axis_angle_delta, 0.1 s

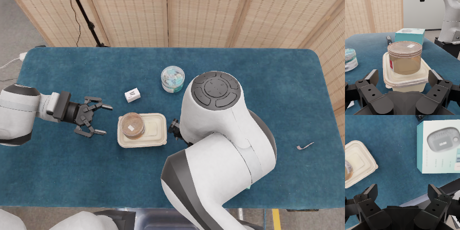R 289 -44 251, 0 1 -100, -42 -91 -1, 85. L 391 256 112, -8 -96 -25, -100 9 -3, 85. Camera 143 3 845, 36 2 -93, 6 -100 0

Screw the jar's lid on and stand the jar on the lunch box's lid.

right position: 0.0 0.0 0.0; rotation: 0.19 -0.24 0.95 0.1; gripper: 8.5
left position: -0.3 1.9 3.0; rotation: -0.25 0.72 -0.65 2.1; gripper: 8.5
